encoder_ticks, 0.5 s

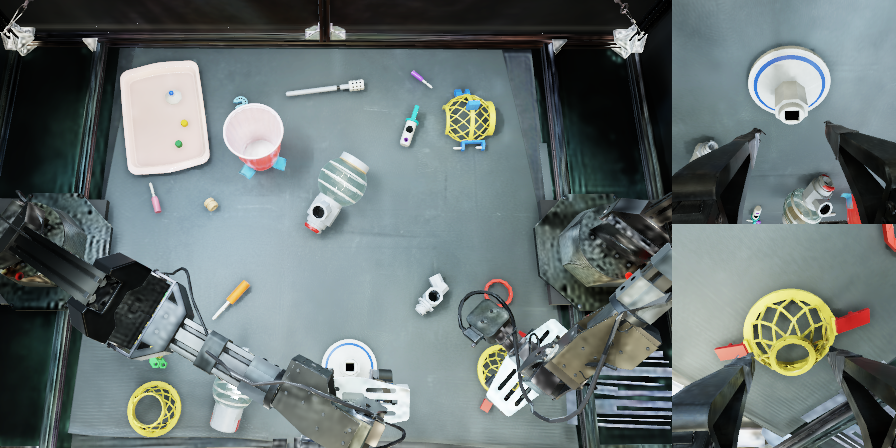R joints 48 -6 46 -1 50 96, -200 -301 45, 0 0 -100, 70 -71 0, 55. L joints -27 55 -59 13 100 64, -206 -44 87, 25 -1 -97, 2 100 0, 47. Camera -207 -15 934, 27 -1 -96, 0 -100 1
2596,1975,2566,2034,2613,3138,55,1736,2677,1373,2199,3189,2777,47

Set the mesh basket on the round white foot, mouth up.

2596,1974,2567,2034,2613,3139,0,1736,2677,1373,2199,3189,2777,48
